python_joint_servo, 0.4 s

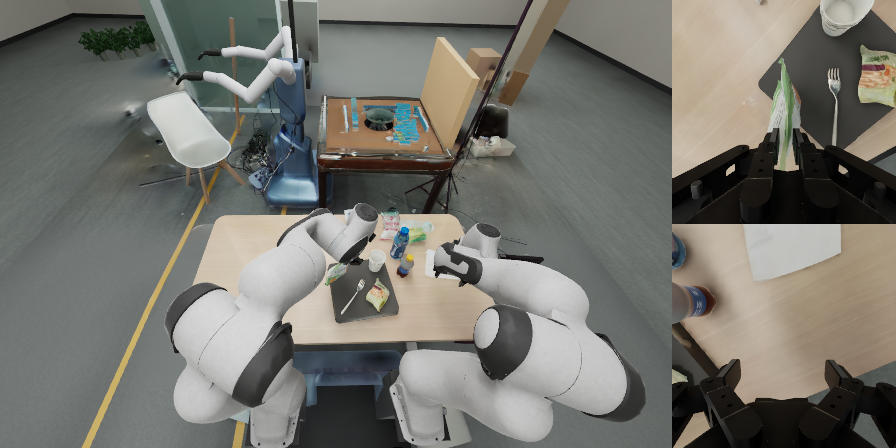R joints -4 -18 -22 -155 -10 138 -37, 352 -417 185, 0 0 -100, -43 -90 0, 85. L joints -21 -11 -14 -138 10 128 -45, 404 6 259, 12 14 -98, -64 -75 -19, 15. Camera -108 70 1106, 63 -3 -78, -2 -100 3
right.servo_j([-0.075, -0.310, -0.384, -2.712, -0.177, 2.410, -0.653])
right.gripper.move(0.085)
left.servo_j([-0.365, -0.196, -0.245, -2.409, 0.179, 2.234, -0.793])
left.gripper.move(0.015)

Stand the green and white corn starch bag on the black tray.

left.servo_j([-0.363, -0.063, -0.282, -2.301, 0.219, 2.228, -0.920])
